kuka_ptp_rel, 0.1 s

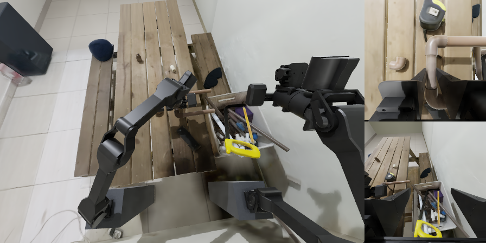R joints 0 70 75 -45 1 1, 354 -313 556, 77 -2 -64, -2 -100 0, 86. L joints -40 141 130 -65 -15 -45, 434 -1 334, 35 4 -94, 11 -99 0, 17. Camera 86 -22 935, 40 -1 -92, -5 -100 -1

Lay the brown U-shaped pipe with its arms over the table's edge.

L: PTP_REL {A1 -0.03, A2 0.01, A3 -3.29, A4 3.26, A5 -0.14, A6 -0.83}
L: GRIP(0.0)
